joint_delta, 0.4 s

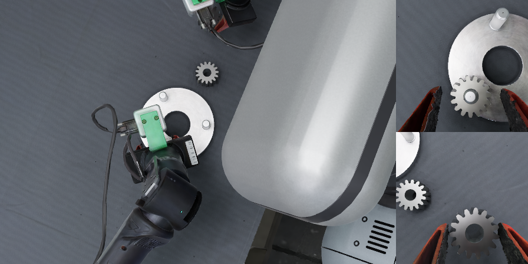R joints 7 116 -32 -55 -68 47, 299 -220 77, 34 29 -89, 68 -74 1, 42. L joints -5 154 -45 59 84 -53, 300 22 53, 30 -37 -88, -78 -62 0, 51. Camera 189 119 960, 6 -16 -99, -93 -36 0

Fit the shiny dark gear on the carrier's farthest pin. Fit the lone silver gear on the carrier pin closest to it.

R508560499495460530488 L483490510478485513501
